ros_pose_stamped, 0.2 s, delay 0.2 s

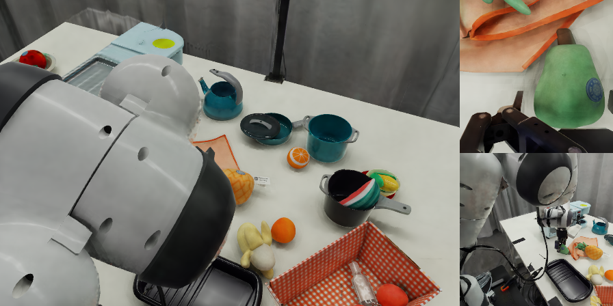R 562 82 24, 0 0 -100, -96 -29 0, 88. Camera 60 -260 790, 67 20 -71, 28 -96 0
pose: {position: {x: 0.5624, y: 0.0822, z: 0.0241}, orientation: {x: 0.804, y: -0.594, z: -0.002, w: 0.001}}
gripper: {position: 0.0884}

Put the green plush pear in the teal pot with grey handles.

pose: {position: {x: 0.5628, y: 0.0814, z: 0.0253}, orientation: {x: 0.804, y: -0.594, z: 0.000, w: 0.002}}
gripper: {position: 0.0879}
